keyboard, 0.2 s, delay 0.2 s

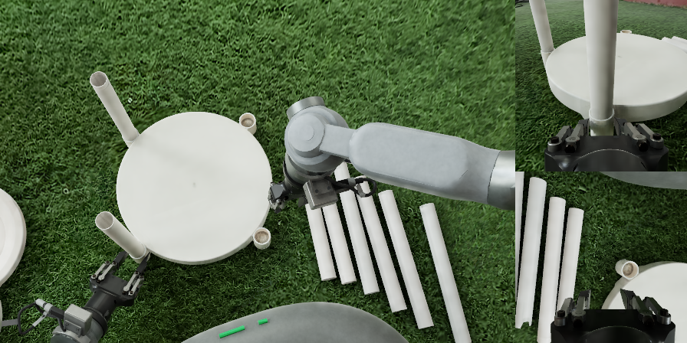R 58 1132 300, -10 99 -9, -94 -12 -31, 43. L -237 1223 229, 33 53 78, 92 0 -39, 35. Camera 1248, 0 95 31, 100 0 0

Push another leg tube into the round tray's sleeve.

R> d20 f3 s11 k5 e2 l4 x1 L> x35
